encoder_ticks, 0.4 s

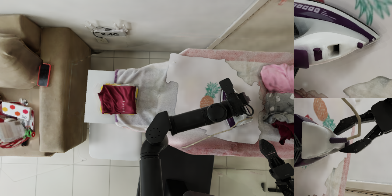R joints 65 -24 -38 -150 -35 19 27, 314 -275 153, 78 45 -43, 50 -87 -1, 0. L joints -66 13 -73 -82 161 -6 69, 492 -152 110, 4 -47 -88, 51 -75 42, 46. Camera 401 325 1089, 4 0 -100, 16 -99 0
2789,1774,1617,343,1655,2265,2351,0,1291,2196,1222,1112,3883,1984,2836,46

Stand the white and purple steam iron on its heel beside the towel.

2789,1774,1617,343,1655,2265,2351,0,1263,2197,1232,1071,3881,1953,2875,1
